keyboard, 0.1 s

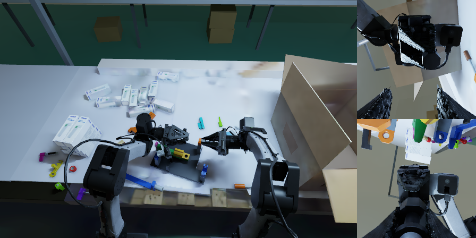R 109 678 417, -95 24 18, -14 19 -97, 23. L 26 659 429, 99 0 -12, 3 98 22, 44. Camera 872, -1 78 62, 100 1 0

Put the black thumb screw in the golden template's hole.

R> x23 L> d2 f1 s1
